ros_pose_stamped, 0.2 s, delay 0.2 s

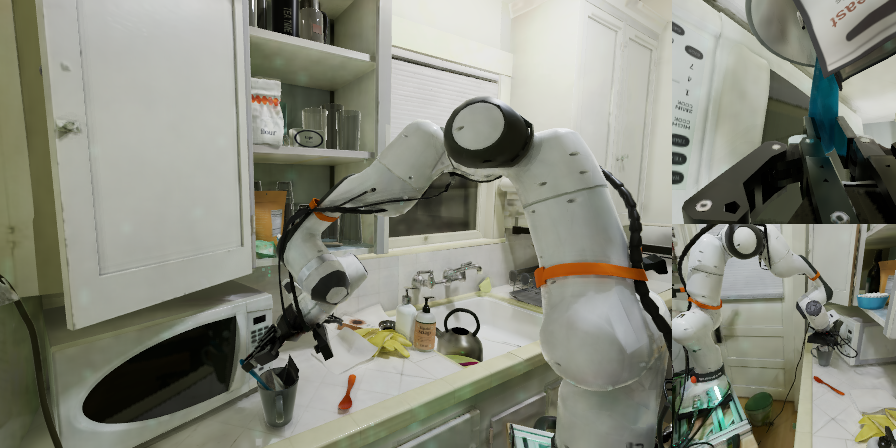R 648 -21 146, 65 37 -67, -51 86 -2, 18. Camera 179 560 541, 39 -91 -10, -92 -39 0
pose: {position: {x: 0.6476, y: -0.0210, z: 0.1461}, orientation: {x: -0.245, y: 0.879, z: 0.097, w: 0.396}}
gripper: {position: 0.0179}

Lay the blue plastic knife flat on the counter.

pose: {position: {x: 0.6433, y: -0.0204, z: 0.2586}, orientation: {x: -0.230, y: 0.822, z: 0.129, w: 0.505}}
gripper: {position: 0.0000}
